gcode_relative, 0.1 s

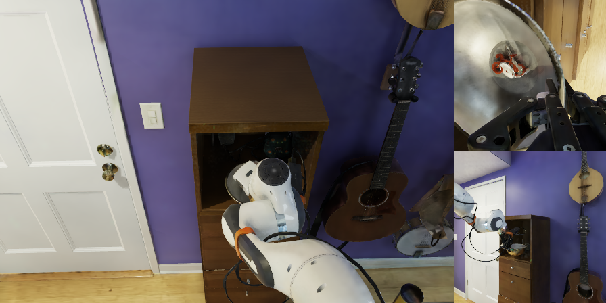R 509 -72 314, 43 3 -90, -90 -3 -43, 10. Camera -207 2 1199, 74 2 -68, 3 -100 0

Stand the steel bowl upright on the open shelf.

G91 G1 X10.8 Y0.7 Z-2.3 A0.0 B0.0 C0.0 S0.2
